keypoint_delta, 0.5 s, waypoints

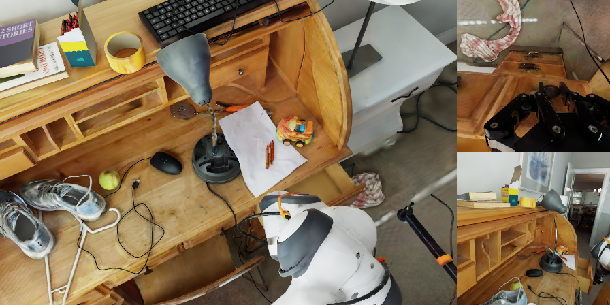R 232 1273 396, -1 96 28, -87 13 -47, 31. Camera 1311, 0 87 49, 100 0 0

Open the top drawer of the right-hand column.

R536498431481508473535500503
